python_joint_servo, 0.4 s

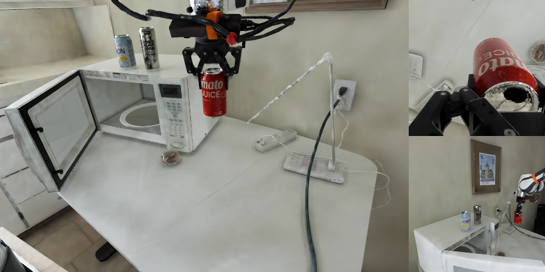R joints -25 -6 9 -127 5 129 -33, 526 -138 326, 13 2 -99, -23 97 -1, 65. Camera 10 -386 504, 76 42 -49, 46 -89 -5
arm.servo_j([-0.440, -0.101, 0.159, -2.217, 0.089, 2.256, -0.576])
arm.gripper.move(0.065)

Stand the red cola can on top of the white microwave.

arm.servo_j([-0.346, 0.063, 0.243, -1.811, 0.057, 1.996, -0.646])
